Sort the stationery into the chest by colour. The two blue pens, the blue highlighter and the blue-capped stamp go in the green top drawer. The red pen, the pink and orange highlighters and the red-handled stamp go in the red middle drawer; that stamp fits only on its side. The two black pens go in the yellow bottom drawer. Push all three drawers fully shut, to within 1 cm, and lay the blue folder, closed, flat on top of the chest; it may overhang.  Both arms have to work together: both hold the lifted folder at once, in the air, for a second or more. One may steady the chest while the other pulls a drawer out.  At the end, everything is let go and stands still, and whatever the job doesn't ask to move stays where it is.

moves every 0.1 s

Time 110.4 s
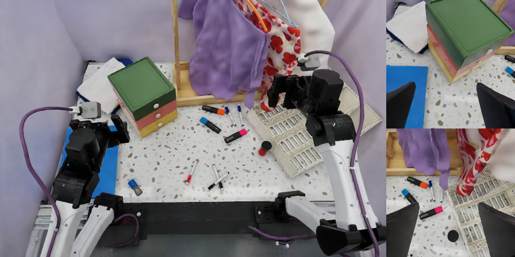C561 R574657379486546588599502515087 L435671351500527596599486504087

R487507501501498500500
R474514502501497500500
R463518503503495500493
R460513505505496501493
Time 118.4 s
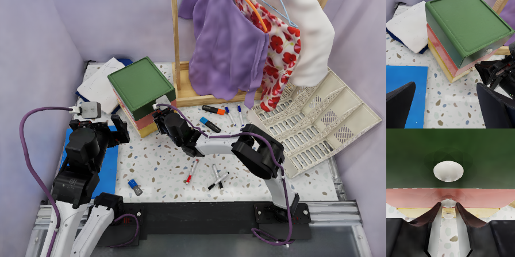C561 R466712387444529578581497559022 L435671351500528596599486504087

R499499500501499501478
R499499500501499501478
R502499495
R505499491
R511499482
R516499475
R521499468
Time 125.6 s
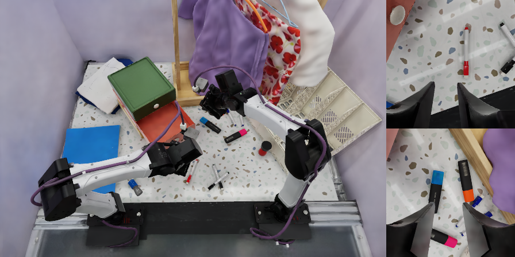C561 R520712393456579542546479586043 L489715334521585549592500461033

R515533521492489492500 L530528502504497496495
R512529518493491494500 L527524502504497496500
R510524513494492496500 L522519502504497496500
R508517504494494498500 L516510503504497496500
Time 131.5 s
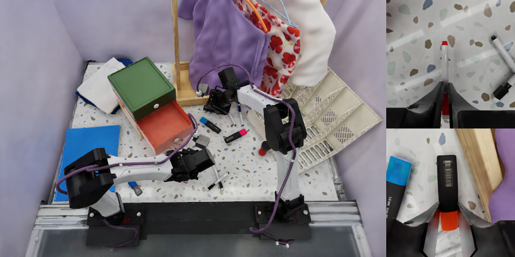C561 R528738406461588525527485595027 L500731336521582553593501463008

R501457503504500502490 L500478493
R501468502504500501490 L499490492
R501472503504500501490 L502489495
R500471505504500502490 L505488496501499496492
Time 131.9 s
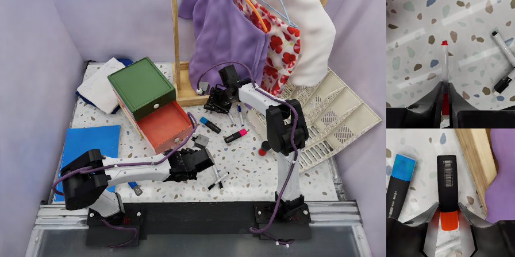C561 R528734405461589525527485595027 L498728334520583552593502462008

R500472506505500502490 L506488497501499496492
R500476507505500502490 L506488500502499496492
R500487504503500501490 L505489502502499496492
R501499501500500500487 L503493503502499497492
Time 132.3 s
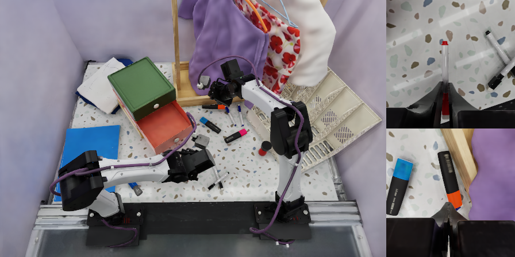C561 R528725407459586530527480594000 L500726333522582552593499463008

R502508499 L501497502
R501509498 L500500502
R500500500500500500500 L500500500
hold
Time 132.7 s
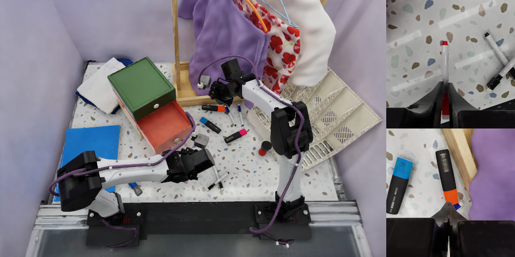C561 R528725407459586530528481594000 L500725333522582553593498464008

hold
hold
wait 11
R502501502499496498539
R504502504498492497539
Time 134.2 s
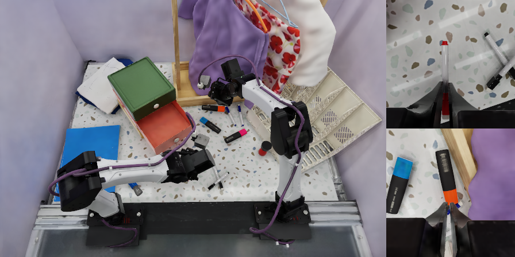C561 R528724408459586530526480594021 L500725333522581554593498464008

R506503504498490496532
R509511502495489494500
R512519498493488492500
R511519497492488492500
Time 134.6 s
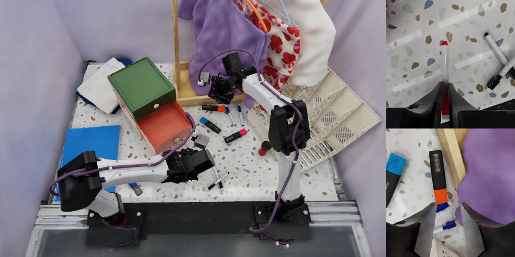C561 R529722411459587527516478596038 L500725333522581554593498464008

R509517495493491494500
R507515493494495496500
R506514492495497498500
R504514493495498498500
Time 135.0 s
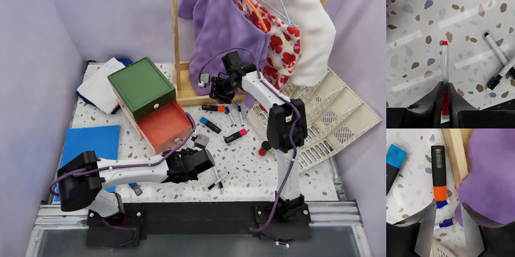C561 R530723411460589523510479597038 L500725333522581554593498464008

R504513494495499499500
R504513495495500499500
R504512496496500499500
R503509498
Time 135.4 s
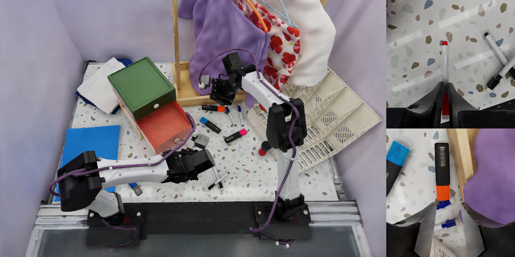C561 R530725409461590520509482598038 L500725333522581554593498464008

R501505498
hold
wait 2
R498506502501500500500 L496487507500497498492
R497512505502500501500 L492474514500494497492
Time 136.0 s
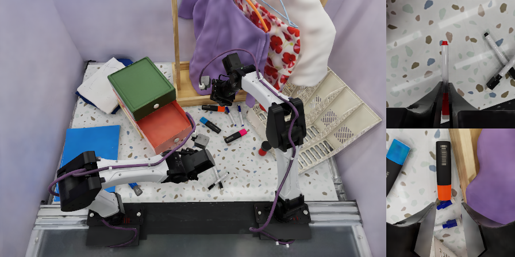C561 R531726409461590519509483598038 L499724333523581554593498464008

R496517508503500501500 L489463520501492496492
R496522507503500501500 L488455524501490495492
R496523505 L486456523501490496492
R496521504 L483460521500490498492
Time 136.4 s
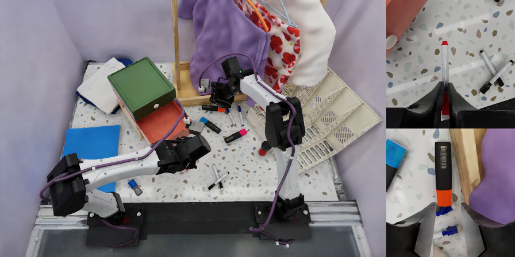C561 R530732410461590520509482598038 L498711340524578558596492472008

R496517504 L481462520500490498492
R495516504502500500500 L480462521500490498492
R495515502 L481463520500490497492
R496515501 L480464522501489495492
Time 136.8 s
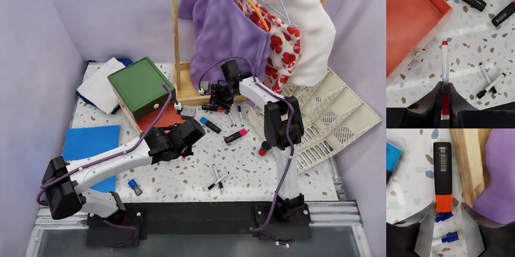C561 R530735410460590520509482598038 L495701346521576562597489480008

R497515500500500500500 L480466524503489493492
R498512501 L483477517502491494492
R497511501 L485482519504491491492
R496511500 L486486522507491488492
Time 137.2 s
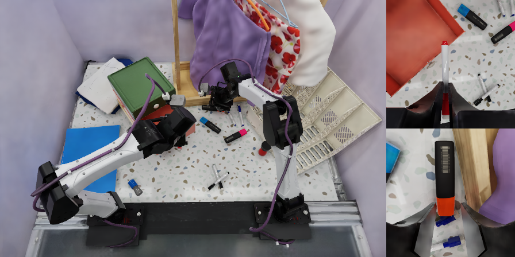C561 R530738410461590520509483598038 L489692352520571568598482490008

R495509500 L485491530508489486492
R496510499 L485497533509489486492
R497509499500500500500 L489503536505489489492
R497509499 L492507538501490492492
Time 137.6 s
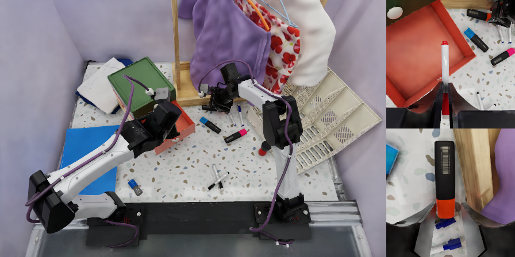C561 R530739410461590520509482598038 L483692360518564575597474499008

R497508496498501500500 L492510540494490496492
R495507492 L492517541489490500492
R495506488495501500500 L497516535488492501492
R495507484493500501500 L498516526490495501492
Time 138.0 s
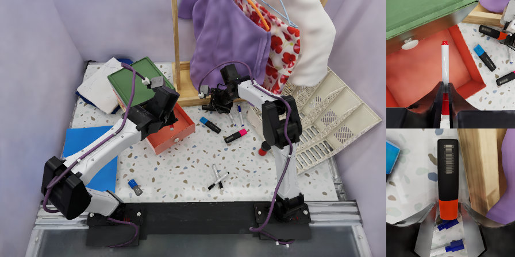C561 R531741409461590518509484598038 L479696373507569572596475514008

R494505482490500501500 L500516513492498500492
R494506481488500501500 L501516507494499499492
R494505485487501501500 L503518505496500499492
R494504489488501501500 L504521504497500498492
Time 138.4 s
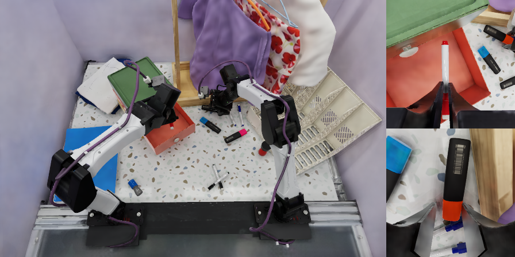C561 R530742406460591511509492599038 L478699375506571570596477516008

R495503493492501501500 L504527505497500498492
R496502496495501501500 L503534504497500498492
R496502497 L504536505497500498492
R496502498498501500500 L504535506
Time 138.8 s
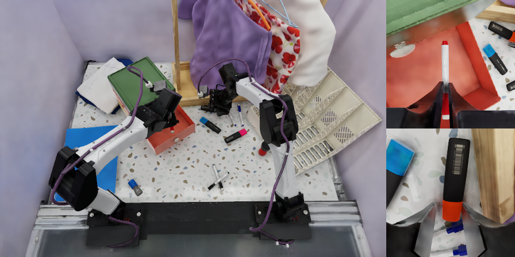C561 R529742406460591508508495600038 L478705374505572569596478516008

R496502498499501500461 L503530506
R496501498499501500461 L502526504
R497501498499501500472 L500522502
R497502498499501500473 L498520500
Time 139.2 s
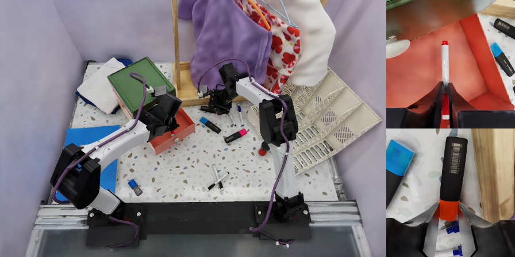C561 R529742406460591507508496600027 L478713374505573569596478516008

R498501498499502500473 L499515500
R498501499 L500510501
R498501499 L501504503500500497518
R499501499 L501503503500500497518
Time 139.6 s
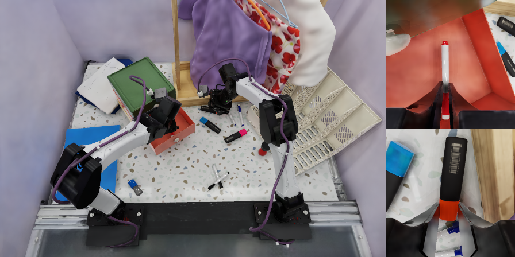C561 R529742406460591507510497599027 L478715374505572569596477516017

R499501499 L500504502499500498516
L500505501
L500504500
L500504499
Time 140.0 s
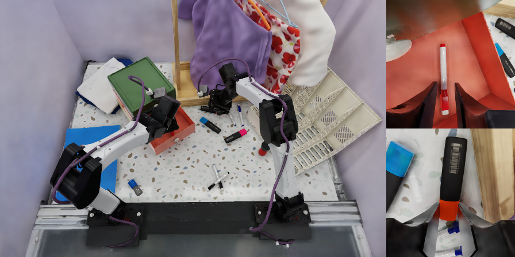C561 R529742406460591507511497599027 L478715374507572569596476516026

L500504499
R500496499 L500503499
R501490499 L500502500
R502480499 L499502500
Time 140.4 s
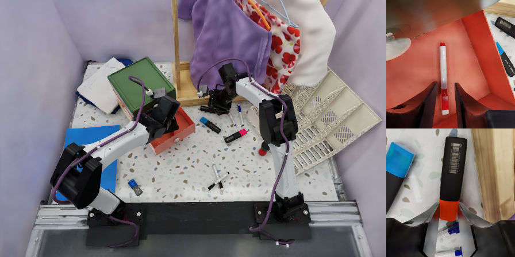C561 R529742405460591507510497599027 L478716374507573568595475516026

R503472499
R504467499
R503464502
R504464502
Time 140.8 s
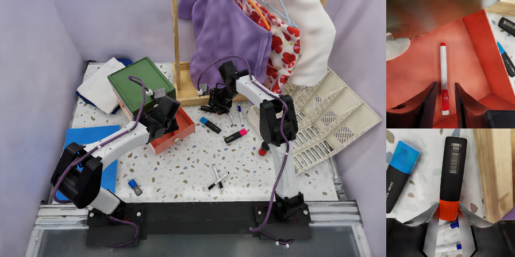C561 R529739404461592505510499599027 L478716374507573568596476517026

R504464502503499501490
R504465503503499501490
R504464503504499502490
R504464504505499502490
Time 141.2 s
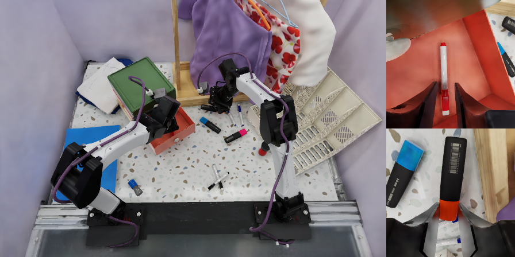C561 R529737404461592503510501599027 L478716374507573568596476517026

R505465504505500502490
R505463505505500502490
R504463506506500502490
R503464507506499502490
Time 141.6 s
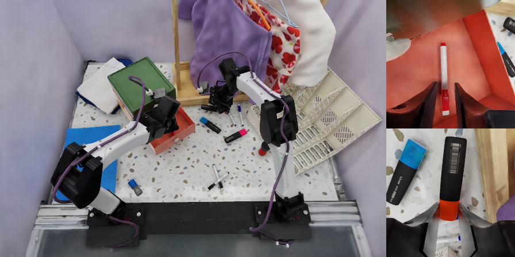C561 R530735403462592503510502599027 L478716374507573568596476517026

R504467506506499502490
R504469506506500502490
R504471506506500502490
R504471506506500502490
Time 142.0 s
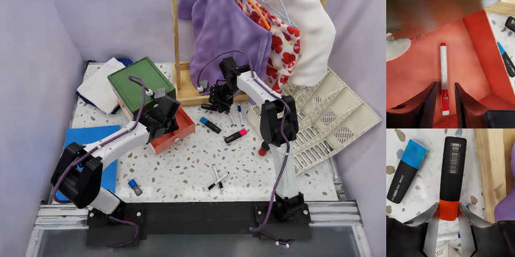C561 R530733403461592503510501599027 L478716374507573568596476517026

R503473506505499502490
R502481505504499502490
R502492504
R503503500
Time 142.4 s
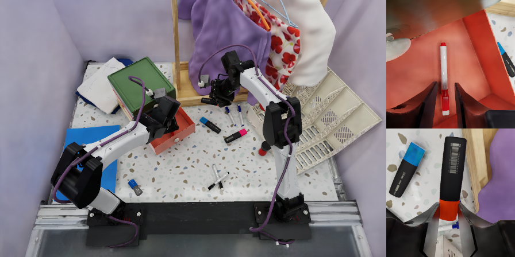C561 R530725405459591508509495599027 L478716374507573568596476517026

R502507498
R501507498
R499507498
R500507498
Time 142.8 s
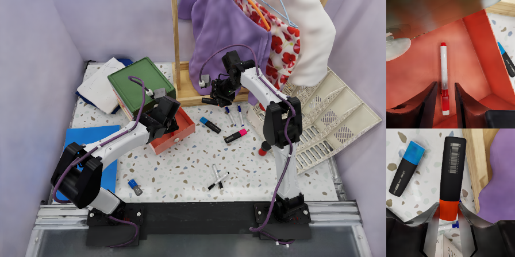C561 R530725405459591508509496599027 L478716374507573568596476517026

R500507498
R500507499
R500507499
R500506499
R500506499
R500506499
R500506499
R500505500
R500504501
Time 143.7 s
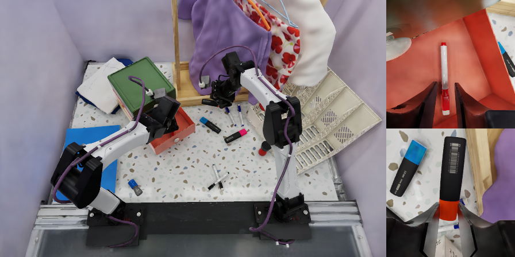C561 R530727404459591506509497600027 L478716374507573568596476517026

hold
R500499502
R499497502
R499497502
R497479492502508501490 L501483500
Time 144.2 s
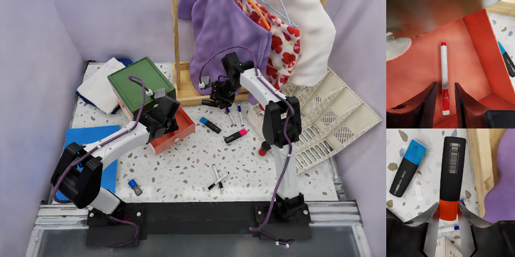C561 R530728404459591506510498600027 L478716374506573568596476517026

R494461483502516501490 L501467500
R492444474503522502490 L500448499500499499500
R489424473506526502490 L499437497499499499500
R487422475507526503490 L492450486494496499500
